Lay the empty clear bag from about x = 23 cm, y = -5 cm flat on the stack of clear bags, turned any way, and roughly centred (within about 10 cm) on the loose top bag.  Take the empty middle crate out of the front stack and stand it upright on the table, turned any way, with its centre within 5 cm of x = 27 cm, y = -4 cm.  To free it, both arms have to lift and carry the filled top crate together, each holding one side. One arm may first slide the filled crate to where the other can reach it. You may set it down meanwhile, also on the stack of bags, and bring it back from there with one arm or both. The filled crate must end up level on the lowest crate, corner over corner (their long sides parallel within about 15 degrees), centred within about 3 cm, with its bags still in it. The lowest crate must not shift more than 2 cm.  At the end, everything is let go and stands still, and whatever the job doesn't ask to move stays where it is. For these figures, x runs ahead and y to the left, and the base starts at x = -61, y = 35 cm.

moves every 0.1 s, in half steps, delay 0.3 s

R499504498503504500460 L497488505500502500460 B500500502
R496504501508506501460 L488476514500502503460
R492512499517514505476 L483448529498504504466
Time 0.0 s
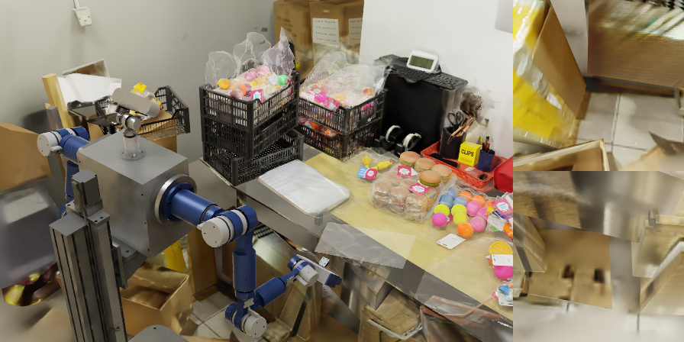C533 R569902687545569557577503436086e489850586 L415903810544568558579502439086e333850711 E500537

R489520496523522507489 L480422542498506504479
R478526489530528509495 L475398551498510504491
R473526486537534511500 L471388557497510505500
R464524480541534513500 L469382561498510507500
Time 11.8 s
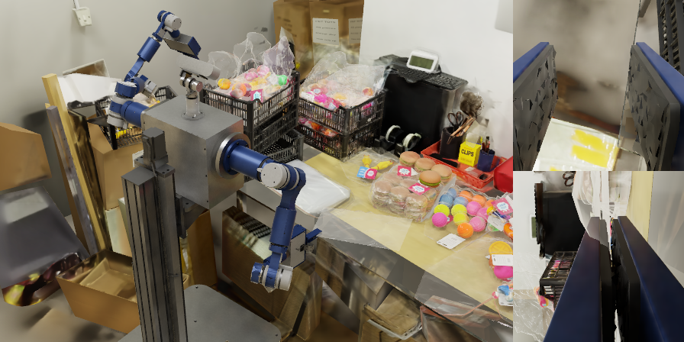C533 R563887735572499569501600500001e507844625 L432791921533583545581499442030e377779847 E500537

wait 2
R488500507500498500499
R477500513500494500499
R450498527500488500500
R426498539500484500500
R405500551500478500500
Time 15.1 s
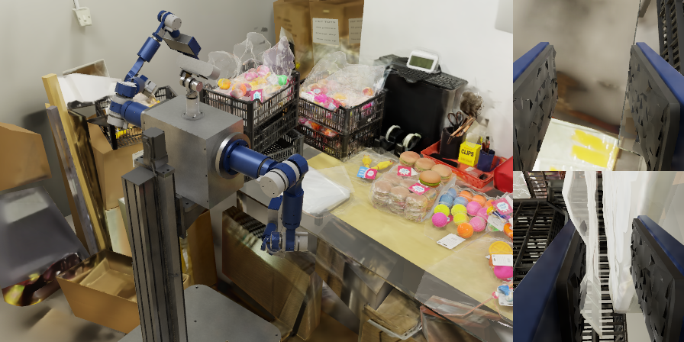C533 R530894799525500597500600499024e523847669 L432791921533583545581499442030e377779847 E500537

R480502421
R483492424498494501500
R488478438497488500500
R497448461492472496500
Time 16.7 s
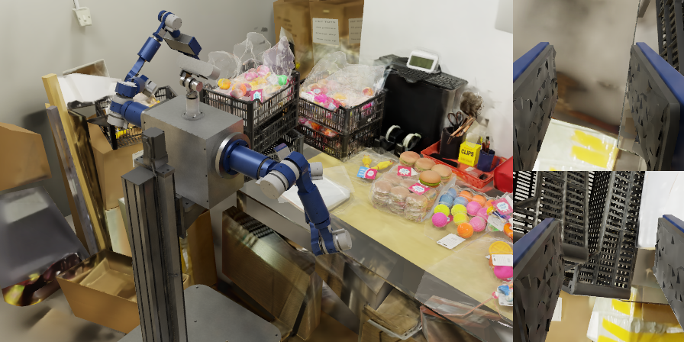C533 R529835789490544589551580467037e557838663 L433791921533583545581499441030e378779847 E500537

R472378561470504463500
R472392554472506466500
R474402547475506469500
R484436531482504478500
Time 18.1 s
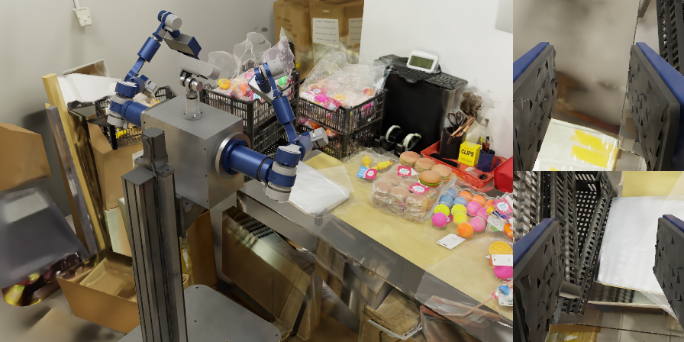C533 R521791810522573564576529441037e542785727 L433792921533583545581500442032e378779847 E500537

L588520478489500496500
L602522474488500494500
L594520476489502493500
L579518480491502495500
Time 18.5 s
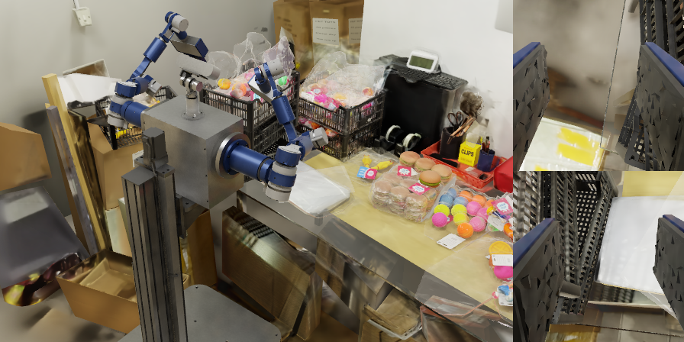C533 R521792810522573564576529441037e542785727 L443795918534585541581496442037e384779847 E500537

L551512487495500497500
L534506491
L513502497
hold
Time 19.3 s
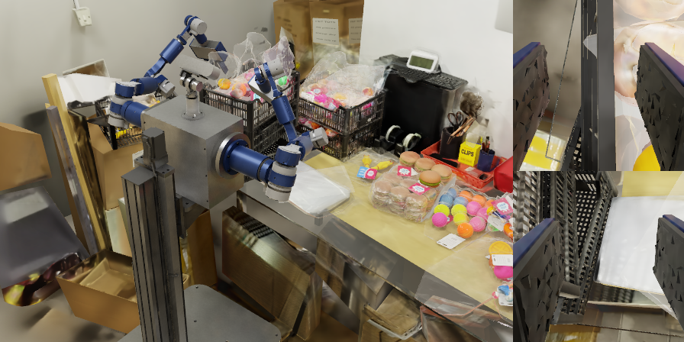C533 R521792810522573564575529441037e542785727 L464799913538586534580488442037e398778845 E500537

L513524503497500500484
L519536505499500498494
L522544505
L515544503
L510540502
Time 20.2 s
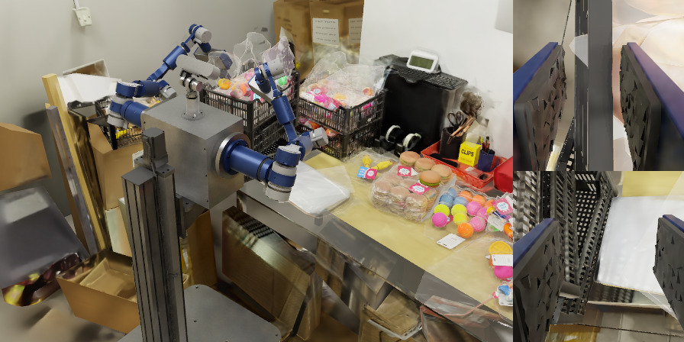C533 R521792810522573564576529441037e542785727 L468810915539586534581486443022e399783844 E500537

L499504498498500501488
L499504498498500501488e510504497
L497504500500500500488
L499504498
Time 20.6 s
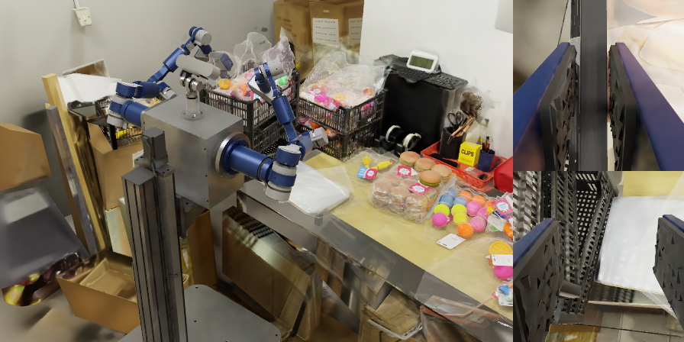C533 R521792810522573564576529441037e542785727 L469812915540585534581485443013e399785844 E500537

L500504500
L500504500
L499504498
L499504498
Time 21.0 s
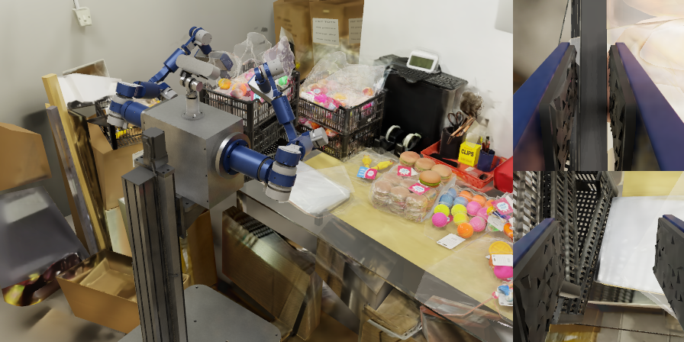C533 R521792810522573564576529441037e542785727 L469812915540585534580485443013e400785843 E500537

L503496495498504501490
L509488492498508501490
L517492486500512500490
L525496480500516500490
L528498480500516500490
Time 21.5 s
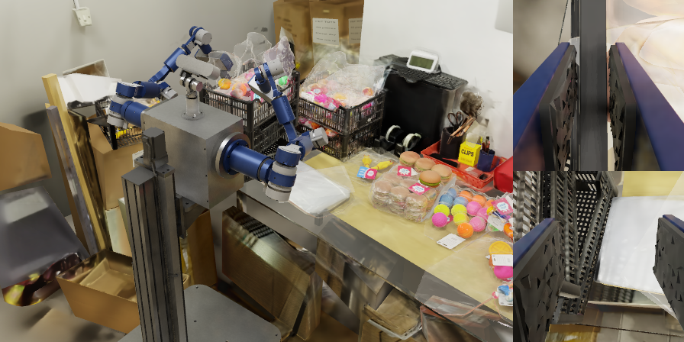C533 R521792810522573564576529441037e542785727 L469812915540585533580485442013e400785843 E500537

L525498483500512500490
L514500489
L505500496
hold
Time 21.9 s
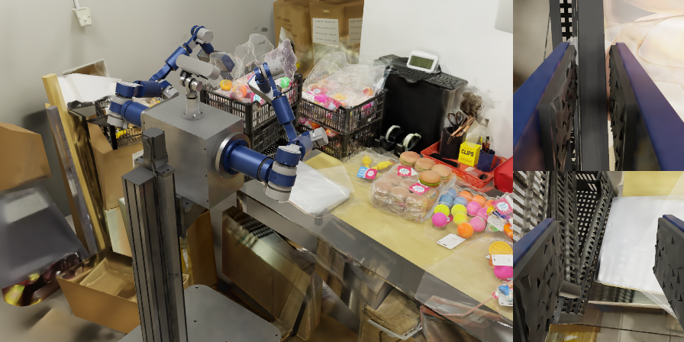C533 R521792810522573564576529441037e542785727 L473812912542586529575486435013e402783843 E500537

hold
L494500489 B506501499
L489500480 B511502498
L485502478 B515503497
L484502480 B518504497
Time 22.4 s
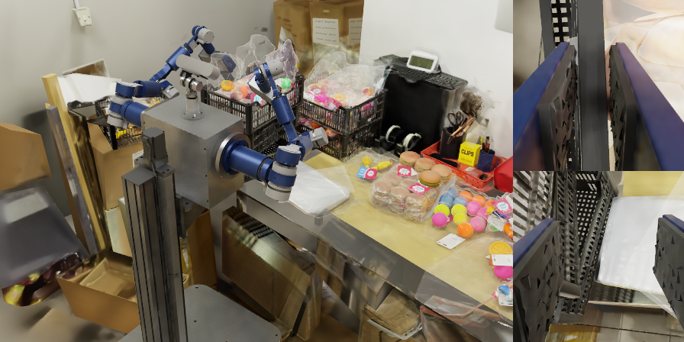C533 R521792810522573564576529441037e542785728 L474812910542586528574486434013e402784844 E500537

L484500480500498500490 B519505497
L484500480 B519505497
L484502480 B519505497
L484502480 B519504497
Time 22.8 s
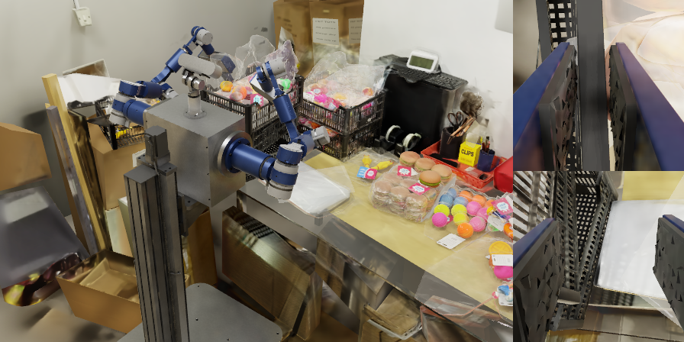C533 R523792813522573564575529441037e543785730 L473812909542586528573486433013e402788846 E500537

L485502481 B519504497
L485502481 B519504497
L483500480 B519504497
L483500480 B519505497
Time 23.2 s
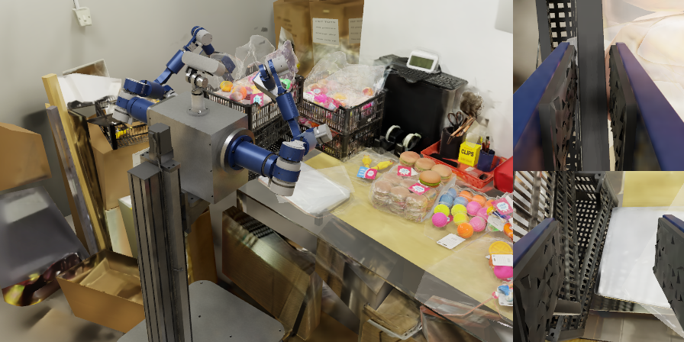C533 R526792817522573564575529441037e546785734 L473812909542586528573486433013e402792851 E500537

L485502479500498500490 B519505497
L485502479 B519505497
L483500480 B519504497
L483500480 B519504497
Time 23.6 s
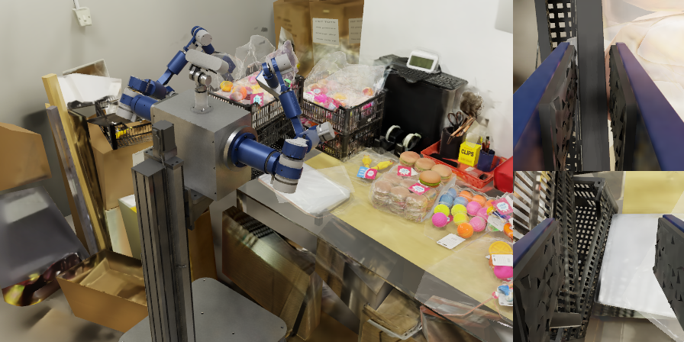C533 R529792821523573564575529440037e548785738 L473812909542586528573486433013e403795855 E500537

L485502482 B519504496
L485502482 B519505496
L483500480500498500490 B519505497
L483500480 B520505497
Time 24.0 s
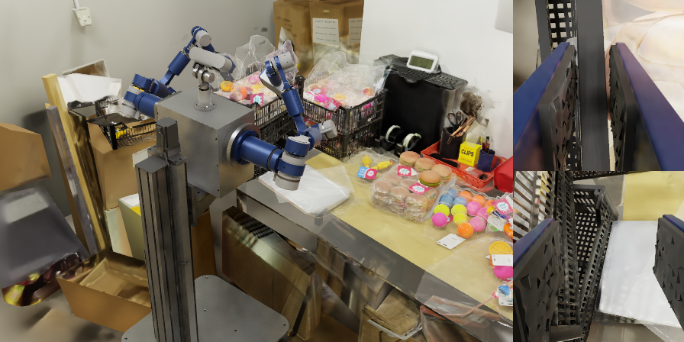C533 R532792825523573564574529440037e551785742 L473812909542586528573486433013e404798859 E500537

L483502480 B520504497
L485502479 B520504497
L486500480 B519504497
L484500482 B519504496
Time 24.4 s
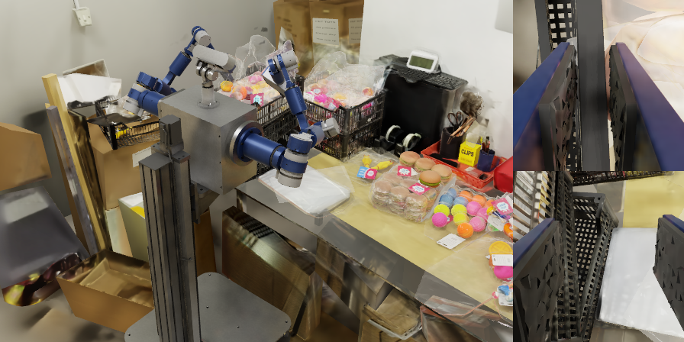C533 R535792829523573564574529439037e554785746 L474812909542586528573486433013e405801863 E500537

L483500480500498500490 B519505496
L485500479 B519505496
L484500482 B519505497
L484502482 B519505497
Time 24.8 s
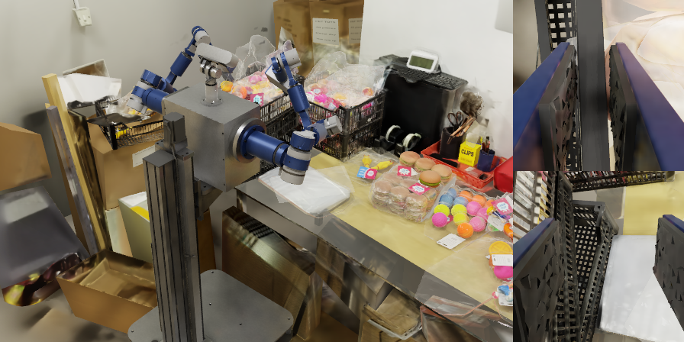C533 R538792833524573564574529439037e556785750 L474812909542586528573486433013e407803867 E500537

L484502479 B519504497
L484500479500498500490 B519504497
L486500481 B519504496
L484500482 B519504496
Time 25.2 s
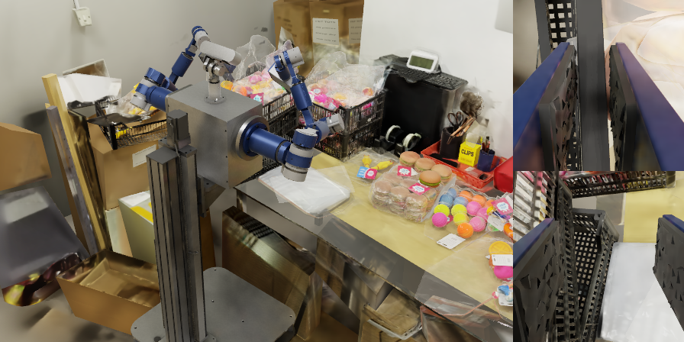C533 R541792837524573563573529439037e559785753 L474812909542586528572486433013e408805871 E500537

L491500489 B515504497
B510503498
B505502499
hold
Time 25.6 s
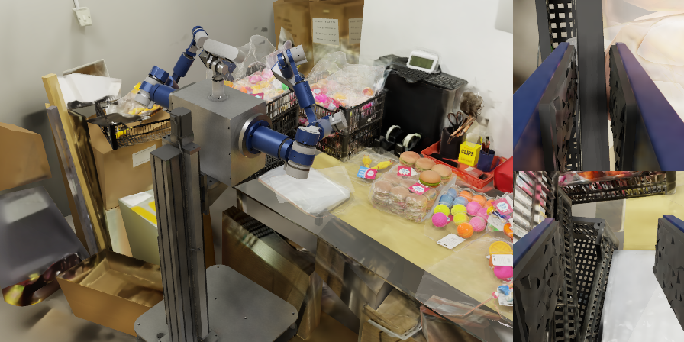C533 R545792841525573563573529438037e561785757 L474812910542586528572487432013e411807875 E500537

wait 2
R492504512498500501500
R484508525497498505500
R464516550498496513500 L500500500499496498490
R449524572495496518500
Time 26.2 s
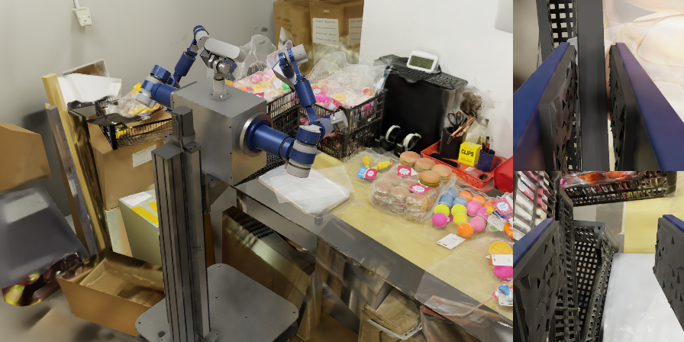C533 R545792843525574563573529438037e561785759 L475812910542586527572487432013e412807876 E500537

R441526579493494519500 L499500501
R440524580496494520500 L499500501500496500490
R457516557496496514500
R474510534497498508500
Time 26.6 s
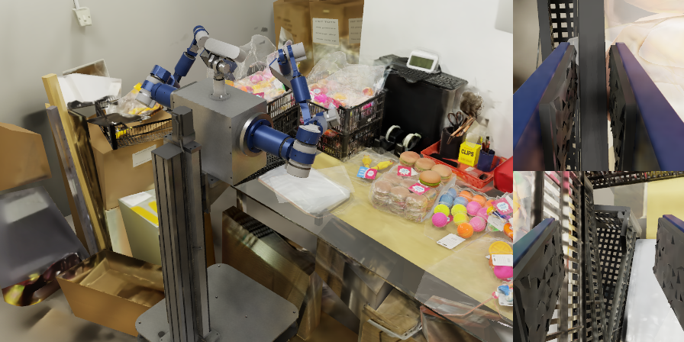C533 R538796854516578561571534438037e554782761 L475812911542586528573486433013e412807876 E500537

R489504515
R496500504
hold
hold
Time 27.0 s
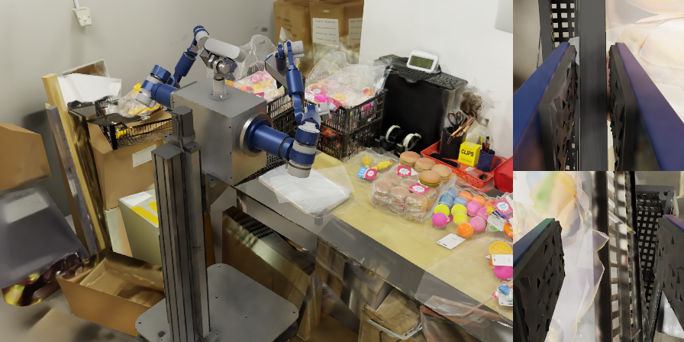C533 R530800865507580559569539439037e546776763 L475812911542586528574486434013e412807876 E500537

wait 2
R500514506500500500492
R498526513500500500492
R496540520
R494548524
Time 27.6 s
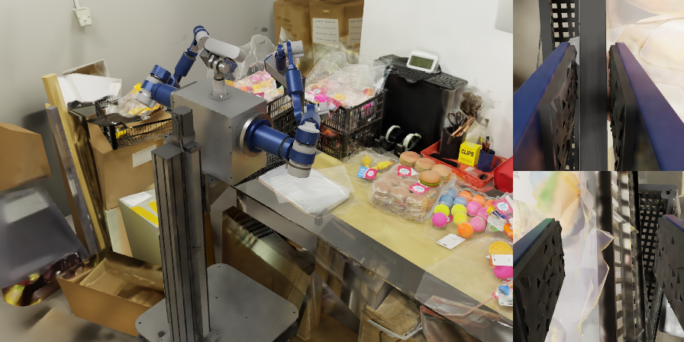C533 R530800865507580559569539439035e546776763 L475812911542586528574486434013e412807876 E500537

R495544518
R495538512
R497532508
R498528507
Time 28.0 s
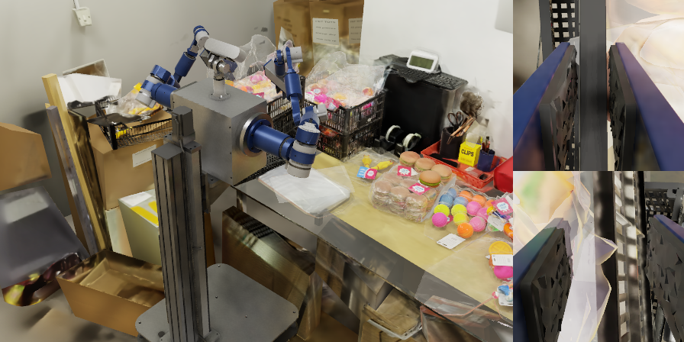C533 R529808869507580559569539439030e544778763 L475812911542586528574486434013e412807876 E500537

R498514504501500501470
R499506501501500501470
R500502500500500500481
R499500501500500500481
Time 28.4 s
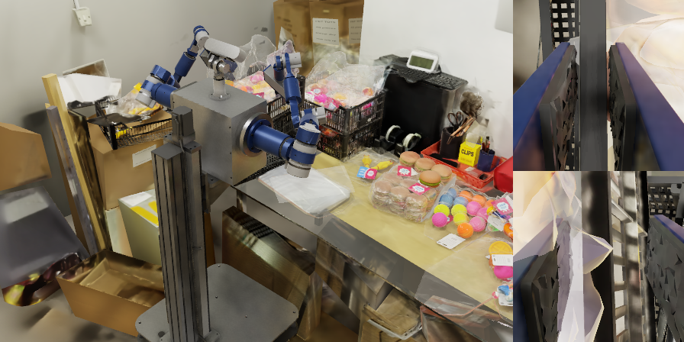C533 R529814871507580559569539439025e543780763 L475812911542586528574486434013e412807876 E500537

R499500501500500500481
hold
hold
R500490500 L500492500
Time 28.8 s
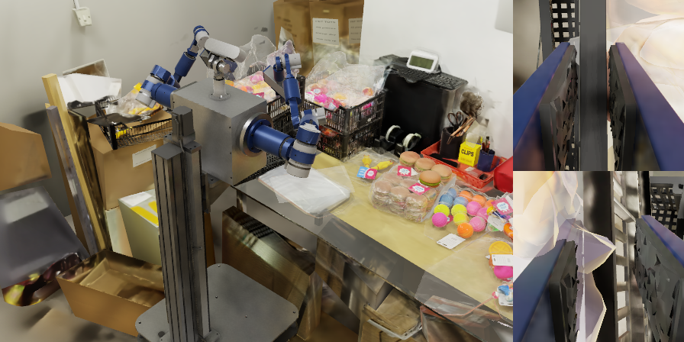C533 R529814871507580560569539440020e543781763 L475812911542586528574486434013e412807876 E500537

R500482500 L500482500
R501462499 L501462499
R503446497 L504444499
R515452487 L515452487
R525468477 L524466476
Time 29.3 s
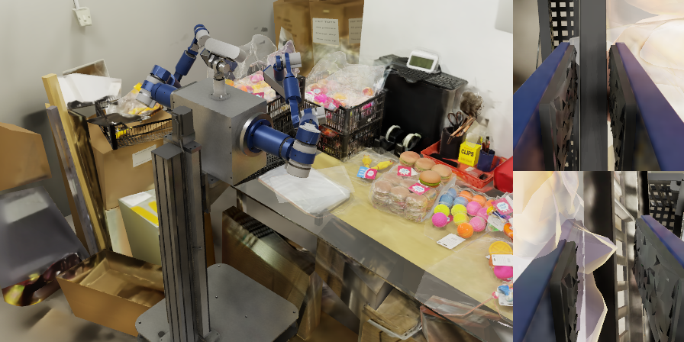C533 R528813871506581558569539439019e543780763 L475810910541587527574486434013e413805877 E500537

R544486459 L542484457
R559494446 L557494441501498499490
R574502432501498499490 L567500428
R578502426 L577498418500498500490
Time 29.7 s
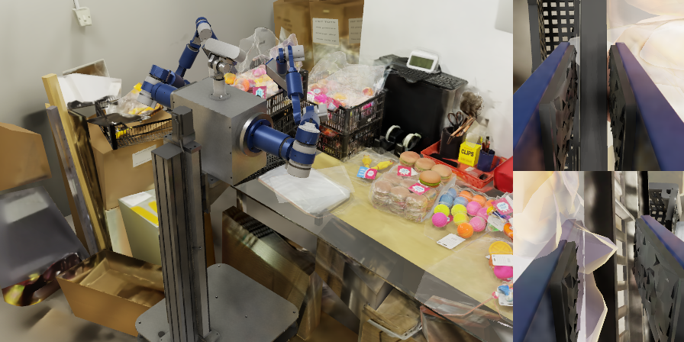C533 R532805866507581558569539439019e547779763 L479801906541587528574486434013e420799878 E500537

R581502420 L579498417
R583500422500498500490 L579498417
R583500422 L579498417
R583500422 L579498417500498500490
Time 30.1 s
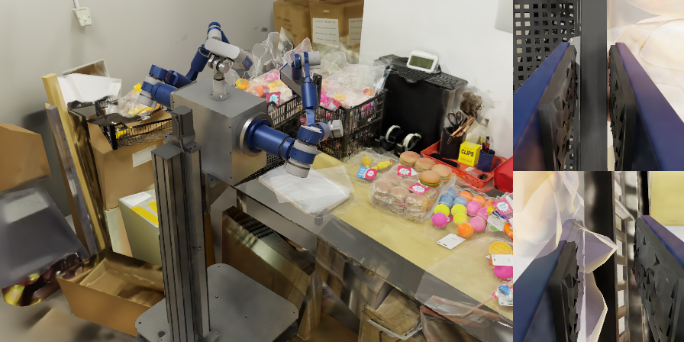C533 R547805852506581559570538440019e560791758 L494801891541587529575487435013e433798874 E500537

R583502422 L579498417
R583502421500498500490 L579498417
R583500421 L579500417501498499490
R583500421 L577500418
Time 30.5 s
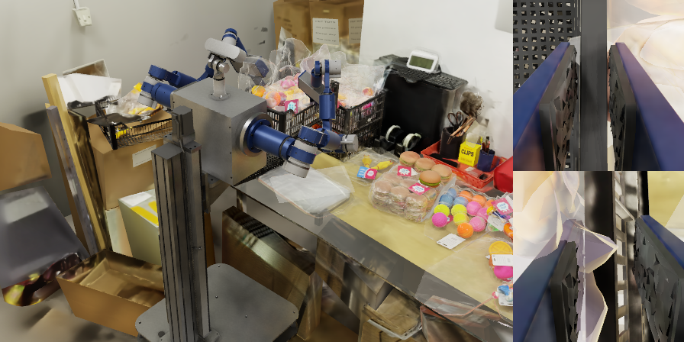C533 R564805835505581559571538441019e573799750 L510801873540587529575487436013e449796866 E500537

R580514424501500501490 L574512421500498500490
R577526427 L573524422e551508431
R565552437500498500490 L561548433500496500490e534532435
R554572449 L549570443
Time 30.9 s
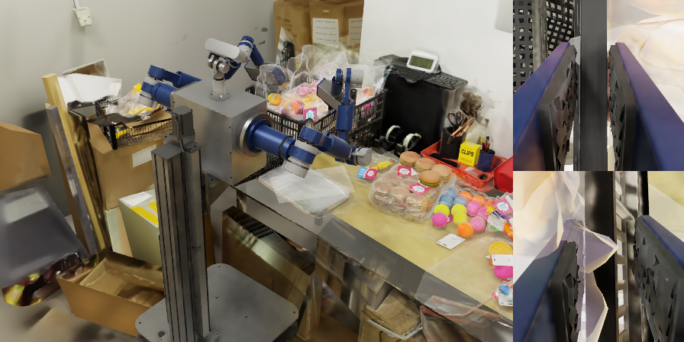C533 R581806818504581559572538442019e584806739 L527802856540587530576487437013e462793855 E500537

R540590464 L537592457
R531604472501500501490 L526604469499498499490
R522612480 L518610476e477582462
R518614484500500500490 L514612480500498500490e474584453
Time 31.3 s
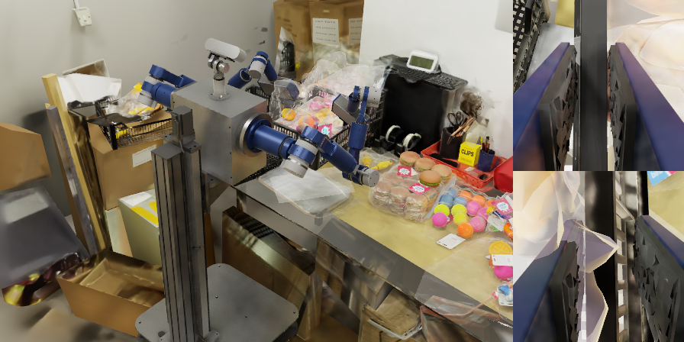C533 R594818805504581559573538443019e589817724 L539814842539587531577487438013e467799844 E500537

R513614488 L509614484
R509614492 L506616489
R504608496 L503610497e457570461
R501602499 L499602499e459570448
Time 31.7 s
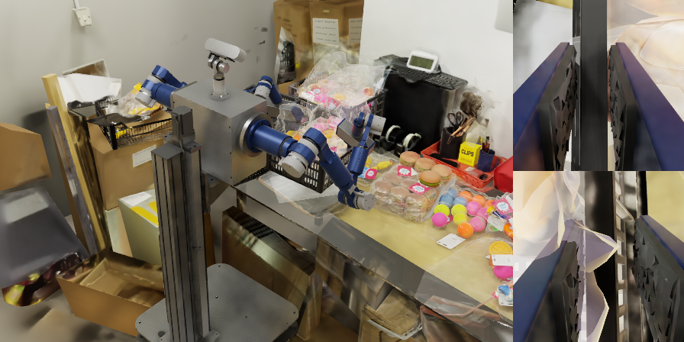C533 R598841801503581559573538443019e584831709 L543837837539586531578487439013e462815837 E500537

R500580500 L497582497
R500562500 L499564499
R503544503 L501544501e482528462
R501536501 L500534500e484528452
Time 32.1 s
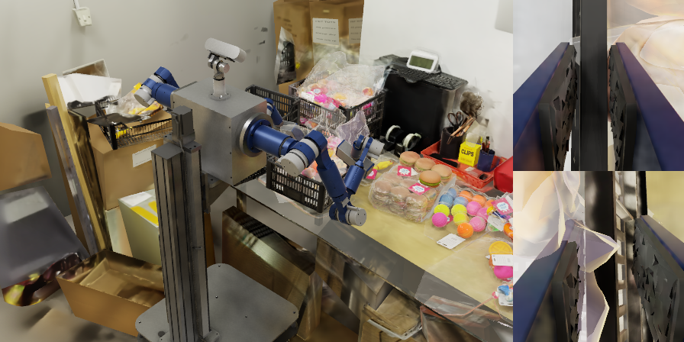C533 R599863800503581559573538443019e576839698 L544859836539587531578486439013e454827830 E500537

R501526501 L500526497
R501522501 L499522499
R501510501 L500512500e494510478
Le498506480
